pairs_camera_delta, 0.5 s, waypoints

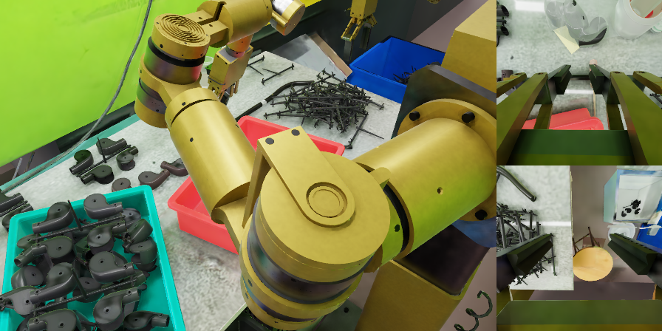R 333 -342 1251, 0 75 66, 64 -51 58, 91. L -88 -134 1034, -27 49 83, 62 -58 54, 33. Camera 670, 1 -74 -67

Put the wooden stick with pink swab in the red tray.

R: position x=+0 y=+0 z=+0 rotation rx=+0.0 ry=+0.1 rz=+0.0 | L: position x=+21 y=-8 z=+23 rotation rx=+7.9 ry=-4.4 rz=+0.5 grip=+1
